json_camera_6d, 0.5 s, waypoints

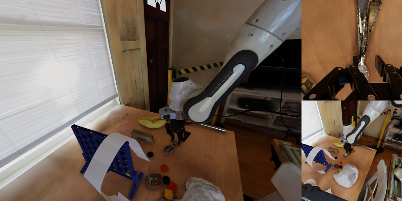R 137 220 635, 5 89 45, 73 27 -62, 37. Camera 532, -5 -88 -47
{"arm": {"position": [0.137, 0.220, 0.635], "rotation": [0.678, -0.356, 0.643, 0.734, 0.274, -0.622], "gripper": 0.037}}

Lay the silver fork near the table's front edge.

{"arm": {"position": [0.132, 0.227, 0.645], "rotation": [0.680, -0.377, 0.629, 0.731, 0.280, -0.622], "gripper": 0.036}}
